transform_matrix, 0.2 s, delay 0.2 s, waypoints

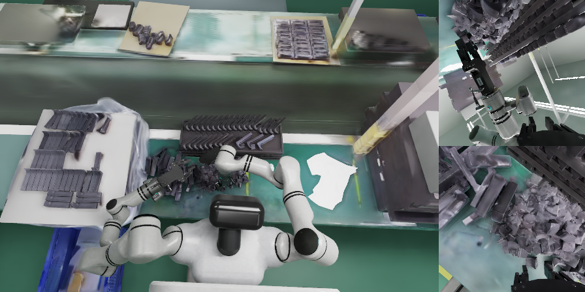R 294 19 53, 0 0 -100, 66 -75 0, 36. L 303 158 256, 56 -82 15, 71 56 42, 26. Camera -108 30 1233, 46 2 -89, 6 -100 1
right matrix: 0.747 0.665 0.002 0.294 0.665 -0.747 0.000 0.019 0.001 0.001 -1.000 0.053; gripper: 0.036
left matrix: 0.427 0.713 0.556 0.303 0.125 0.563 -0.817 0.158 -0.896 0.418 0.151 0.256; gripper: 0.026

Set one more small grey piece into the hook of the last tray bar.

right matrix: 0.727 0.686 0.006 0.295 0.686 -0.728 0.000 0.020 0.004 0.004 -1.000 0.036; gripper: 0.038
left matrix: 0.427 0.713 0.556 0.303 0.126 0.562 -0.818 0.157 -0.896 0.419 0.150 0.256; gripper: 0.027
